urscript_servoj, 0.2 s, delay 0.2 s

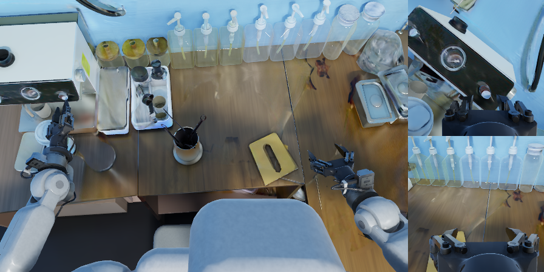R joints 35 -21 -102 129 71 -9 11, 417 -339 220, 79 20 -58, 23 -97 -1, 89. L joints 87 -27 -37 -107 -98 -11 -17, 545 477 275, 96 15 -22, 25 -76 60, 46. Camera 31 17 1312, 37 1 -93, 0 -100 -1
servoj([0.6116, -0.3726, -1.7748, 2.2514, 1.2468, -0.1553, 0.1980]) # right
rq_move(0) # right
servoj([1.5152, -0.4684, -0.6543, -1.8654, -1.7109, -0.1902, -0.2996]) # left
rq_move(123) # left

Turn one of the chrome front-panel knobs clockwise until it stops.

servoj([1.3087, -0.4697, -0.5066, -1.7475, -1.7222, -0.1271, -0.2628]) # left
rq_move(148) # left
